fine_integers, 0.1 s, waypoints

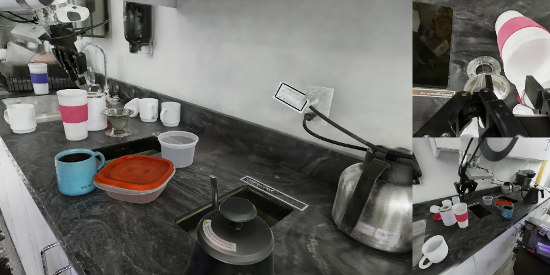R 535 279 207, 30 5 -95, 8 99 8, 44. Camera 12 -492 351, 82 46 -34, 51 -86 6
53532,27928,20690,1373,28343,933,4386

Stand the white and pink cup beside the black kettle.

53266,28144,20531,1395,28510,859,4468
